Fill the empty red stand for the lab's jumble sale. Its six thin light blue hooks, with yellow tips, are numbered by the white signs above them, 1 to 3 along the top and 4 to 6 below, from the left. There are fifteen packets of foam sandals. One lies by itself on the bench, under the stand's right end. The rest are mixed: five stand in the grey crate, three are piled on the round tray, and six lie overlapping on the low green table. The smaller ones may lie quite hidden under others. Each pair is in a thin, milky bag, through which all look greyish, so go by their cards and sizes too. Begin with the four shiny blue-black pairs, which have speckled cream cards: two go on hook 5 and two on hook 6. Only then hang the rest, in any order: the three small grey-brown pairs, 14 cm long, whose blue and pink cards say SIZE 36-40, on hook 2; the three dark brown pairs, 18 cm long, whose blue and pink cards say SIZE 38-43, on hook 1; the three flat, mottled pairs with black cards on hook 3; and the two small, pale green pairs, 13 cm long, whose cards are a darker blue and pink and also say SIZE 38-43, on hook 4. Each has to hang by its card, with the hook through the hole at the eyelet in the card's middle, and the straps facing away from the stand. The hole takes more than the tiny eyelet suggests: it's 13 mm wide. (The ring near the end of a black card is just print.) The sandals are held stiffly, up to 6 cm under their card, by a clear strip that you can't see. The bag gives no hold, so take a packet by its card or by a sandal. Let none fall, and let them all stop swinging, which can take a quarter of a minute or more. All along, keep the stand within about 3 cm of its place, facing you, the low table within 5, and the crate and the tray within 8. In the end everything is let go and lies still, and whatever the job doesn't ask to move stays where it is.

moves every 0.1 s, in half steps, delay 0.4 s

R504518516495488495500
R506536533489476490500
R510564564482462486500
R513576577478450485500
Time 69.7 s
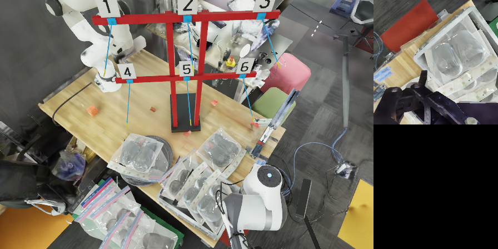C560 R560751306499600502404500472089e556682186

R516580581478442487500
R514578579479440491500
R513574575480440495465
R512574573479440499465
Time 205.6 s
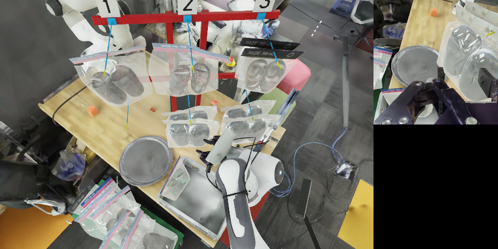C560 R517731353432557546555498584050e545678206

R482630468449504542500
R483624465447506542500
R481622466447508542500
R481624464447510542500
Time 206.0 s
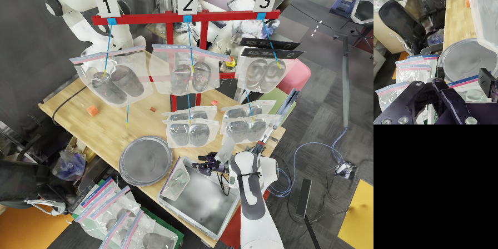C560 R513759347414545525546547575050e549679223

R481626464446514540500
R478624462448516540500
R466614465452516537500
R455610470452516533500
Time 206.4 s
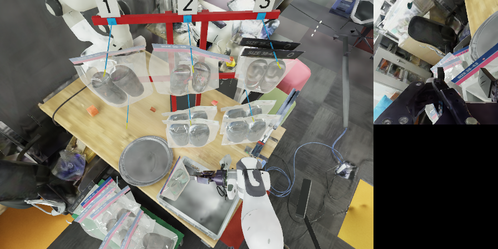C560 R509786339405525517530584545050e553686244

R446562491474508519500
R445516510495502505500e477516522
R469486516e477494498
R486494503
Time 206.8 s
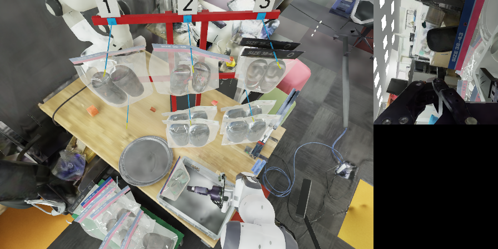C560 R503812331403507523509599507050e555696262

R505502497
R506500499
R496498499
R494500500
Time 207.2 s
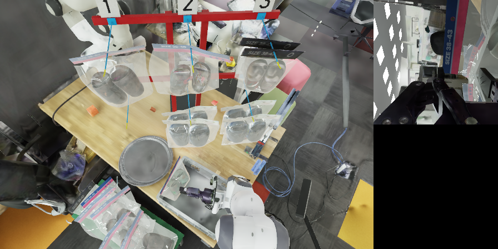C560 R495814332403506523507600505050e553701267

hold
hold
hold
hold
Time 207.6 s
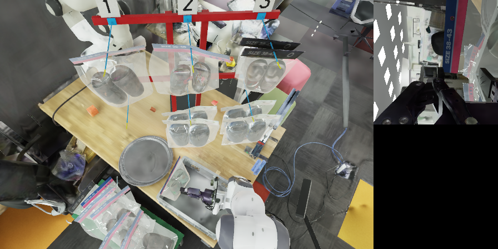C560 R496814332403505524506600505050e554701267

hold
R470498505500502498500
R443496512499504496500
R412498518499506494500
R406500521499506494500
R431504519
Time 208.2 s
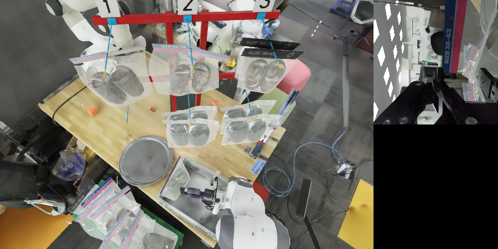C560 R495814333403505524506600505050e552700267

R453506518
R473504515
R474506511
R483504506
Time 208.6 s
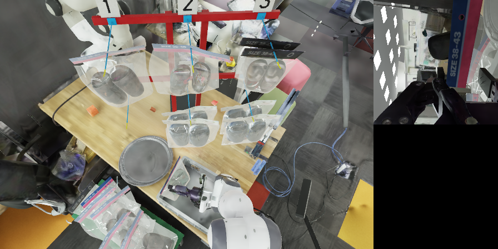C560 R477813336404508526510599504050e547700266

R495502505
R503502503
hold
hold
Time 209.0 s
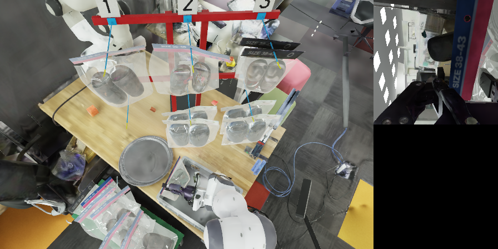C560 R472814338404508527510599504050e544700267

R500500500500500502460
R500500500500500502460
R500502502500500500460
R500500502500500500464
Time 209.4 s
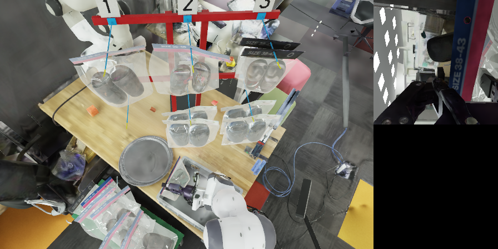C560 R473814338404508527510599504050e544701267

R500498502500500500466
R500498500500500500466
R500498500500500500466
hold
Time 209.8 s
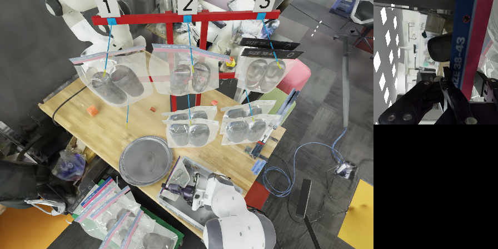C560 R473814338404508527509600504035e544701268

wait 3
R502484491
R504468484
R508442473
R511430468
R513422462
R513420460
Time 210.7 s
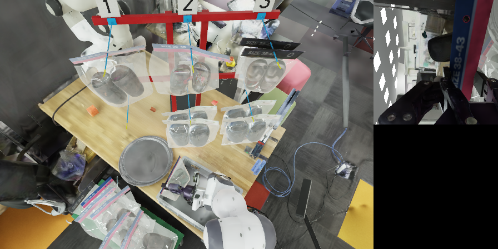C560 R473811337404508527509600504035e544698264

R511428462
R511438468
R507458478
R506470484
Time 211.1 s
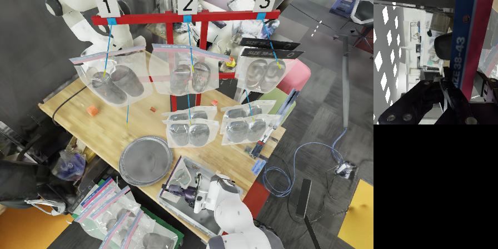C560 R475795330404507527509600504035e545689251

R502488491
R501496496
hold
hold
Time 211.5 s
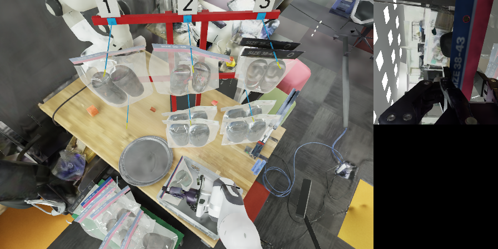C560 R476785326404508527509600504035e545683238

R500502490503490497490
R499502478507478494490
R503502462510462491490
R507504453512452489490
R509504446513444486490
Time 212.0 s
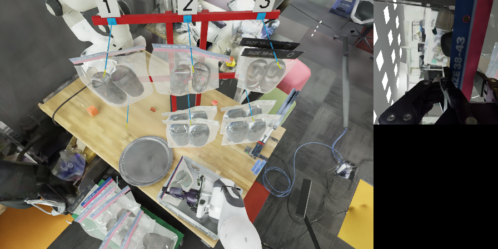C560 R476785324404509525510599505035e545682237

R509502446515442486490
R511502446513442486490
R514502447513444486490
R513502451513444486490
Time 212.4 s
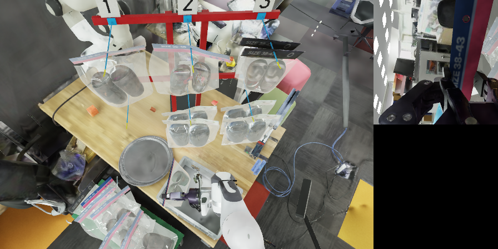C560 R477785314401516494515597518035e546683240

R514502455515446484490
R515502461515446486490
R515502461515448486490
R516500465514446488490
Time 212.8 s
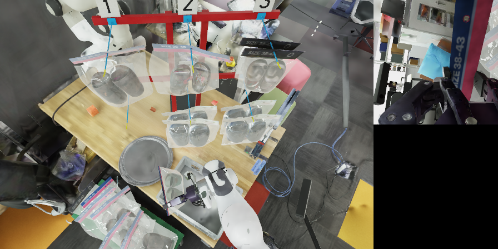C560 R479785303414528457514593534035e545685244

R515500467516446488490
R514498474516446488490
R515498476516446490490
R513496478516442490490
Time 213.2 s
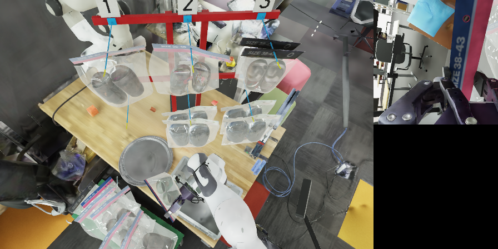C560 R482786294440543433507587549035e542686246

R514496482516440490490
R512494489516436490490
R510494491516434490490
R508494500516432490490
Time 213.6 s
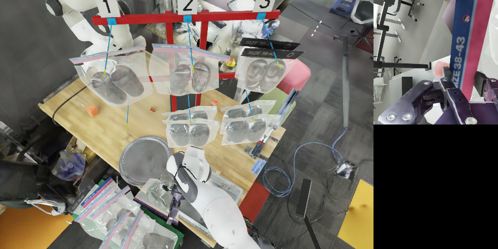C560 R485785288474556421491580559035e538686246

R505492503516432490490
R502488508514434490490
R501486512512434491490
R495486520510434491490
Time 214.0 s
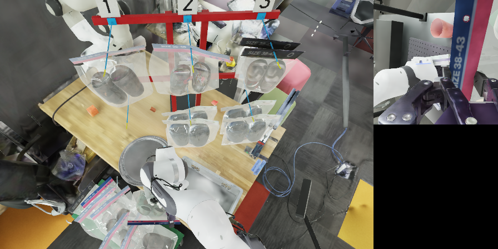C560 R487784286516566427467574559035e532687246

R492484525510432489490
R485482531511432487490
R482480533511432487490
R473476542511434487490
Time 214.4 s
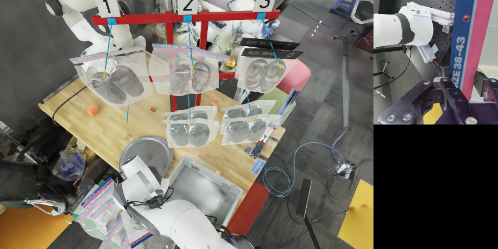C560 R487781288552570451446571545035e526687243

R473474548513434486490
R464470554515434484490
R457466558515434484490
R447462567516434483490
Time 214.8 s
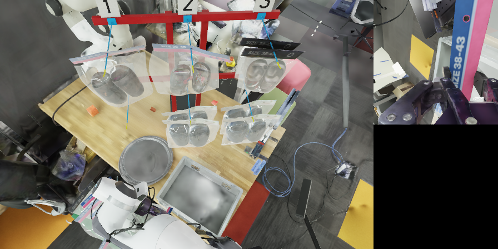C560 R482777295574567489436574520035e521687239

R442460574518436483490
R433456577521436484490
R423452581521436484490
R419446586521434484490
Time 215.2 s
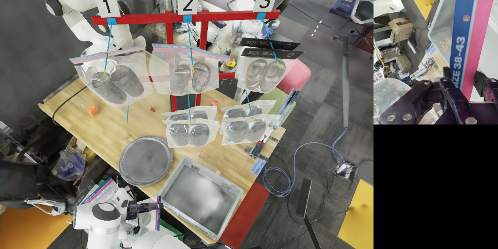C560 R473769308575557533440580498035e520686234

R417444587523434484490
R412444586521436484490
R412444586520436483490
R413442582520436481490
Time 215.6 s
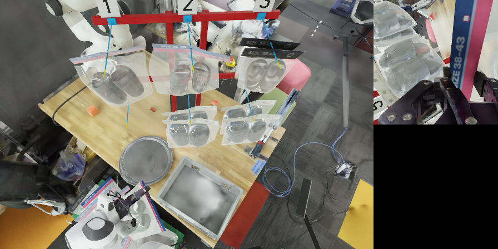C560 R456759324555541573454588486035e521685230

R418440576521436478490
R425440570520438472490
R428442566517440471490
R444452566514450474490
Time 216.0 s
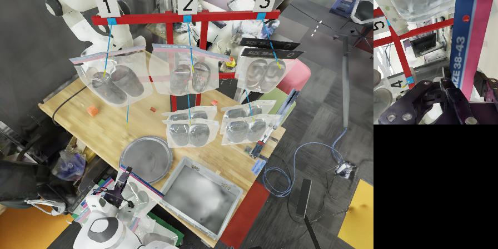C560 R437747341519523595473595482035e524683229

R456460565513460476490
R475482556505480488490
R487492547
R495500522
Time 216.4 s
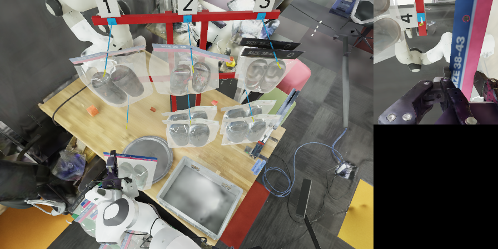C560 R423734354481510598499599489035e526683232

R497500505
hold
hold
hold
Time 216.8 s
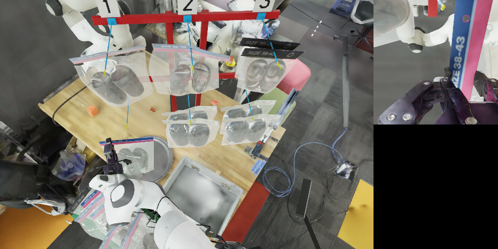C560 R420732364473509596505600492035e526685238

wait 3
R500482515504502501490
R499464529507502502490
R494468543507500502490
R493488547
R495502530
R494498510
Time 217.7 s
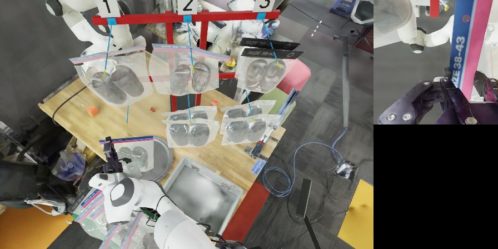C560 R421728366474506596504600494035e525686239

R495498497
hold
hold
hold
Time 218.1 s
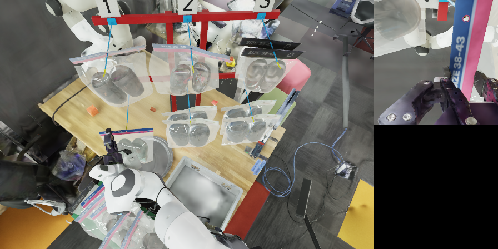C560 R420726372473506596504600495035e524688243

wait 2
R500500510
R501498518
R498498525
R496500526
R496502524
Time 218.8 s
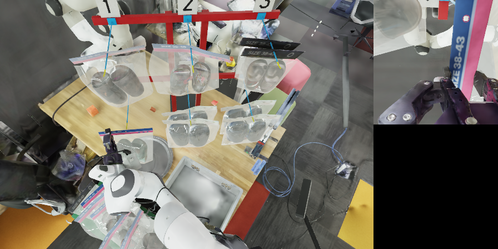C560 R420726372473505596504600495035e524688243

R496504524
R495506522
R495506520
R497502511
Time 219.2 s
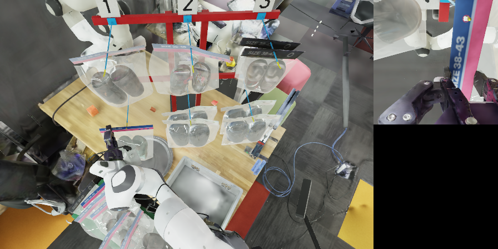C560 R420726377474505596504600495035e523690246

hold
hold
hold
hold
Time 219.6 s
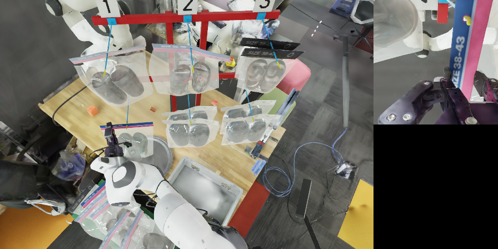C560 R419728381474505596504600495035e522691249

R501500518
R499500535502500500490
R496502557504500499490
R493504562
R493500547502498501490
R494498534
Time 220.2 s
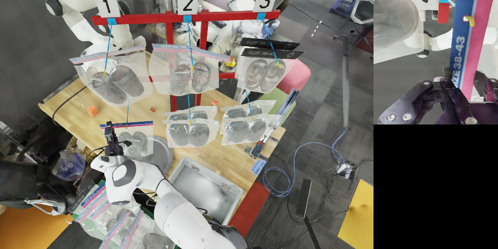C560 R420727384474505596504600496035e522693251

R495498514
R497502505
hold
hold
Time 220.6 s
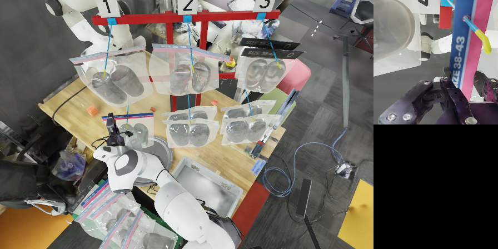C560 R419727394473503596504600498035e520698258

hold
R500500500502500500519
R500500500502500500519
R500500500500502500519
R500502498500500500511
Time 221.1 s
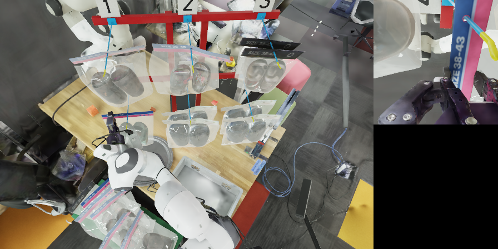C560 R419728394473503596503600498035e519699259

hold
hold
hold
hold
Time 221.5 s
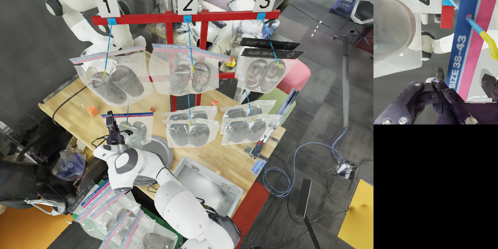C560 R418727394473503596504600498053e519699259

hold
hold
hold
hold
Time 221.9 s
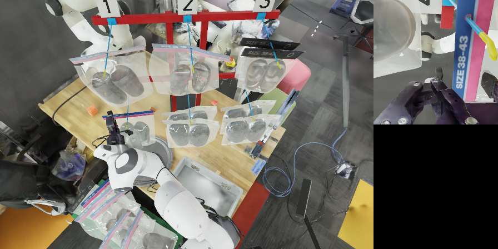C560 R419728394473502596504600499054e519699258

R502500477
R504500451
R509496411
R510494390
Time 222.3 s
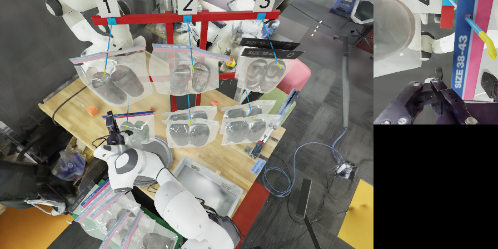C560 R419728394473502596504600499054e520698257

R510522376498502499500
R510548374497500495500
R508580383493498489500
R505588389493496487500
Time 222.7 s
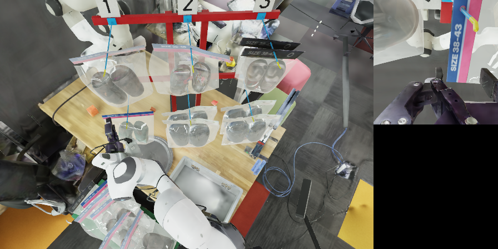C560 R419727379472502596504600499054e522691248

R504594400490494486500
R504596402490492486500
R507598405490492486500
R507600405490492486500
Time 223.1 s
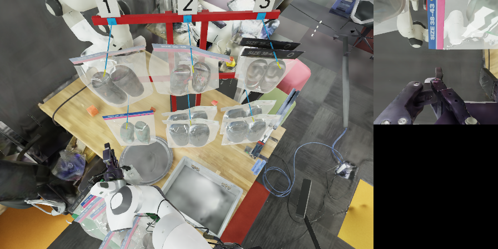C560 R420741353470509595511599494054e526684235

R507600405490490486500
R509600405490488484500
R512598406490488484500
R511598404490488484500
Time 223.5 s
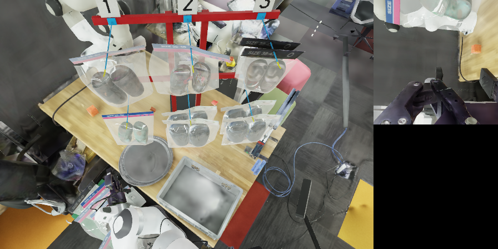C560 R420763333465520591523597487054e527682229

R513598404490486484500
R513598404489486482500
R515598403489484482500
R515596403487484483500
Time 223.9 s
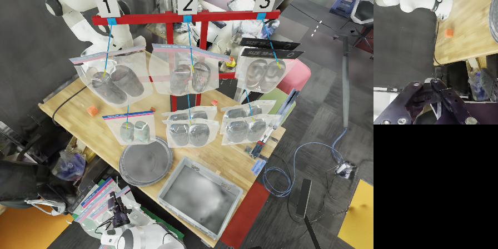C560 R422784312460532586536592482054e526682226

R519594402487484483500
R517590403487482483500
R518584407490482484500
R517578413490484484500
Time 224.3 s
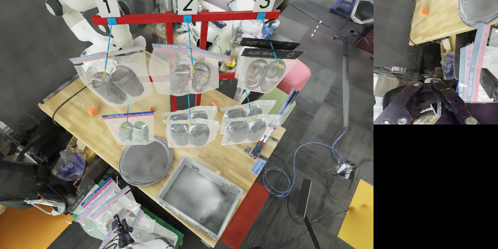C560 R426805291456545577550584480054e523683226

R516574416490484486500
R513574412490482486500
R511582419490482486500
R506586426490482484500
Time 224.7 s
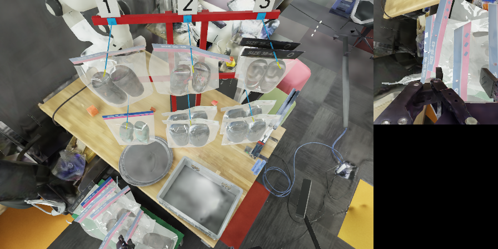C560 R431823271453557567563575480054e518685229

R487568474494490491500
R472546519
R476520527
R493510506
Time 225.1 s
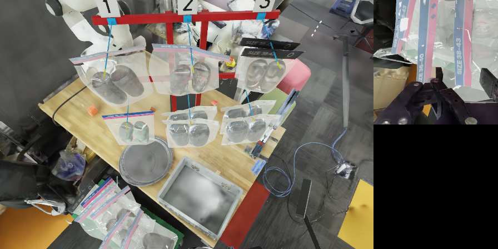C560 R434840253452568556573566483054e512690234

R497496497
R498496499
hold
hold
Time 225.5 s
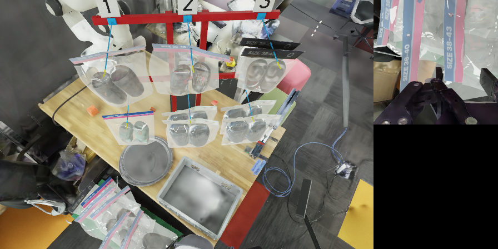C560 R431846256452569554574565483054e506695241

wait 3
R485520516499500494500
R473540532499500488500
R458564548497500486500
R453572551497498488500
R463556540499498494500
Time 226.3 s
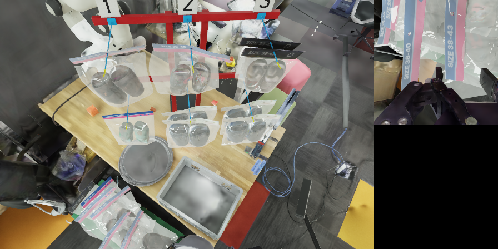C560 R430846256452569555575565484054e505698243

R472540530
R484522517
R485518514
R490512511
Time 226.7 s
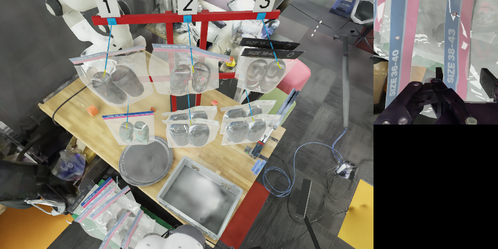C560 R422860266458573554580558483054e499707251

R496506509
R500504508
R500504508
R500504506
